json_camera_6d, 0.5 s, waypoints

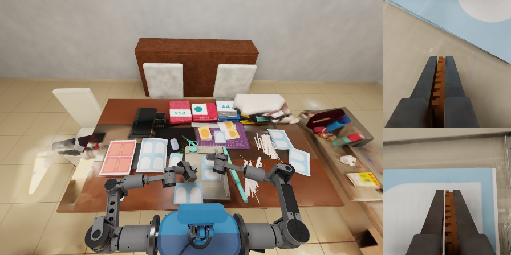R 175 226 1191, 1 20 98, 100 7 -3, 0. L 28 313 1121, 53 26 80, 48 69 -54, 0. Camera 1156, 3 -63 -78
{"right": {"position": [0.175, 0.226, 1.191], "rotation": [0.077, -0.978, 0.194, 0.997, 0.073, -0.027], "gripper": 0.000}, "left": {"position": [0.028, 0.313, 1.121], "rotation": [0.695, -0.678, -0.240, 0.482, 0.687, -0.543], "gripper": 0.000}}

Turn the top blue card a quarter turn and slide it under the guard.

{"right": {"position": [0.175, 0.226, 1.191], "rotation": [0.077, -0.978, 0.192, 0.997, 0.073, -0.027], "gripper": 0.000}, "left": {"position": [0.092, 0.256, 1.153], "rotation": [0.581, -0.698, -0.418, 0.443, 0.703, -0.557], "gripper": 0.000}}
